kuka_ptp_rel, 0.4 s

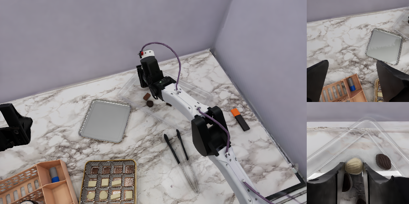R joints 14 162 143 -12 11 7, 698 -174 27, 86 1 -51, 0 -100 -1, 30. L joints -6 84 88 -29 5 2, 434 252 336, 89 -18 -42, -19 -98 1, 87. Camera 122 -9 765, 50 -18 -85, -33 -94 0

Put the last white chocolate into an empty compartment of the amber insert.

R: PTP_REL {A1 1.91, A2 -13.87, A3 -16.27, A4 0.90, A5 -2.96, A6 -2.93}
R: GRIP(17.7)
